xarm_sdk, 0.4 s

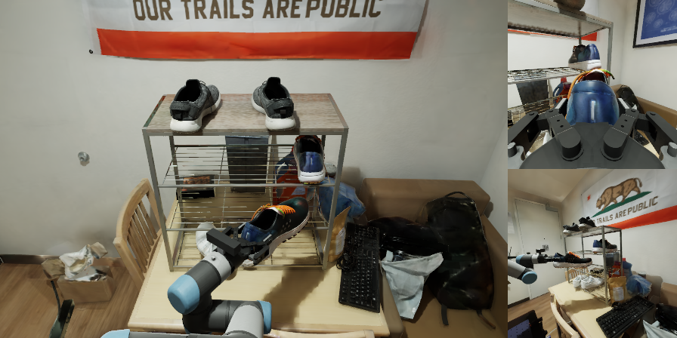R 429 -32 410, 79 -61 -5, -61 -79 0, 77. Camera -298 -15 1090, 84 -1 -54, -1 -100 0
arm.set_servo_cartesian([429.0, -31.5, 410.3, 177.7, -86.9, -35.5])
arm.set_gripper_position(772)

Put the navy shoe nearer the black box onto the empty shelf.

arm.set_servo_cartesian([556.3, -67.1, 334.5, 186.4, -88.6, -19.7])
arm.set_gripper_position(379)
